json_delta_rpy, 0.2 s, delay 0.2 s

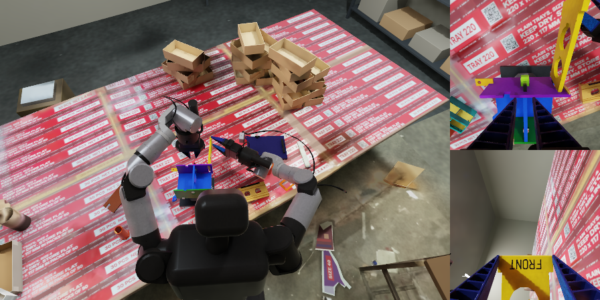R 569 1 146, 59 80 6, 12 -1 -99, 78. L 441 94 217, 7 1 -100, -4 -100 -1, 25. Camera -200 -37 1220, 55 -1 -83, -6 -100 -3

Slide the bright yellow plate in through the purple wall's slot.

{"right": {"position": {"x": -0.9, "y": 1.3, "z": 1.3}, "rotation": {"roll": 0.2, "pitch": 0.1, "yaw": 0.9}, "grip": 0.36}, "left": {"grip": 0.25}}
